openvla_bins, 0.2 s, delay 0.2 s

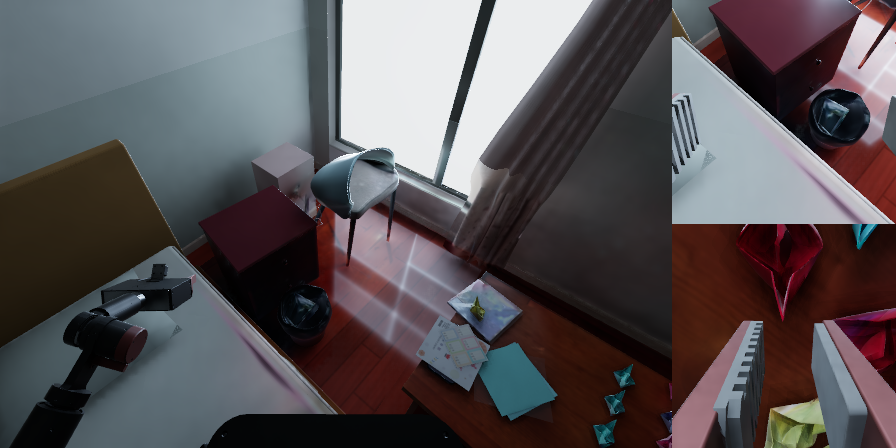R 656 552 586, 0 66 75, 100 5 -5, 17. L -392 137 788, 1 -9 100, 100 -2 -1, 70. Base. Camera 881, 0 -69 -72

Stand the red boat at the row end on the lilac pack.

127 129 130 128 128 128 65 128 128 128 128 128 128 255 128 128 128
